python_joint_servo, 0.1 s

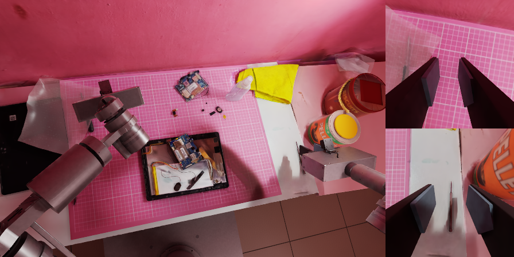R joints 104 -60 46 115 10 -84 -130, 354 -415 61, 47 -1 -88, -1 -100 0, 41. L joints -135 -112 151 -28 -7 61 -68, 590 146 40, 42 7 -91, 17 -99 0, 25. Camera 317 78 743, 21 -21 -95, -18 -97 17
right.servo_j([1.814, -1.039, 0.802, 2.013, 0.183, -1.462, -2.266])
right.gripper.move(0.041)
left.servo_j([-2.358, -1.963, 2.638, -0.493, -0.119, 1.070, -1.192])
left.gripper.move(0.025)

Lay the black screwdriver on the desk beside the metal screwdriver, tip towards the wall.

left.servo_j([-2.349, -1.959, 2.641, -0.483, -0.112, 1.051, -1.194])
left.gripper.move(0.024)
